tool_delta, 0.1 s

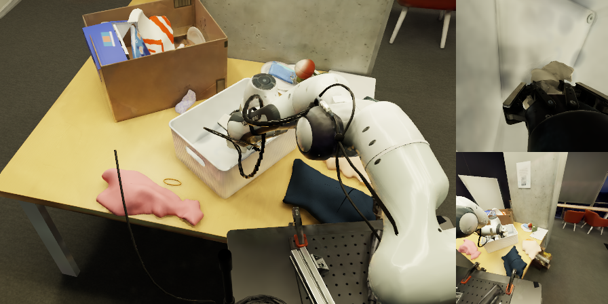R 51 1082 1052, -15 95 27, -75 -28 60, 56. Camera 1153, 0 74 67, 100 0 0

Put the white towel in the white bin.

R501500511500496500467
